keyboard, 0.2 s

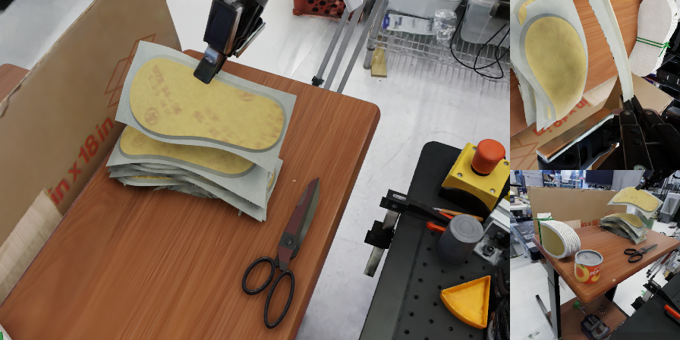R -55 471 482, -52 66 -54, -23 -72 -66, 5. Camera 670, 0 81 59, 100 0 0

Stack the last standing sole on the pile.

> d2 f12 w7 k4 j1 x5
